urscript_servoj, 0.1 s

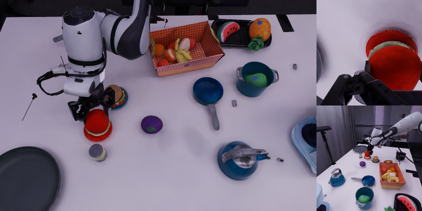R joints -27 71 5 -54 -1 146 -61, 790 -341 63, 34 -9 -94, -54 80 -27, 71. Camera 1074 -137 721, -45 0 -89, 1 100 0
servoj([-0.4652, 1.2396, 0.0870, -0.9488, -0.0110, 2.5499, -1.0701])
rq_move(49)

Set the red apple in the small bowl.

servoj([-0.4557, 1.2638, 0.0757, -0.9187, -0.0189, 2.5685, -1.0631])
rq_move(165)
